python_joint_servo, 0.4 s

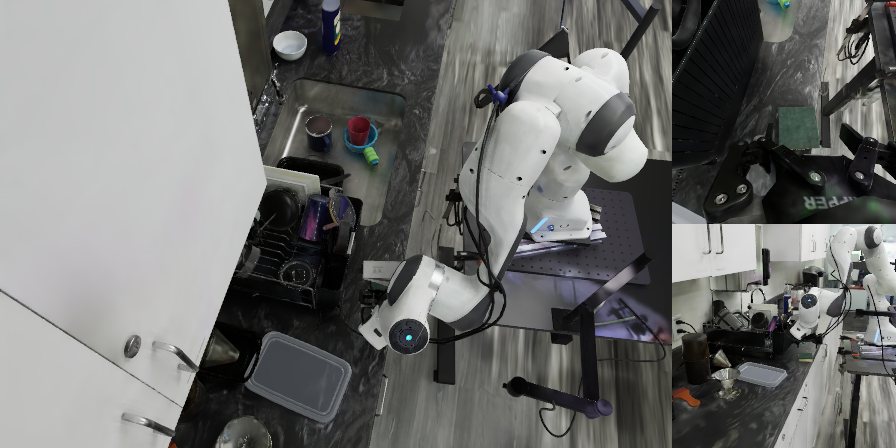R joints 39 30 10 -114 -33 113 -25, 395 301 73, 6 -58 -81, -100 -8 -2, 88. Camera 472 771 1187, 6 -50 -86, -99 -12 0
arm.servo_j([0.688, 0.531, 0.172, -1.985, -0.569, 1.966, -0.444])
arm.gripper.move(0.088)

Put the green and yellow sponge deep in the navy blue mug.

arm.servo_j([0.709, 0.595, 0.182, -1.918, -0.586, 1.957, -0.468])
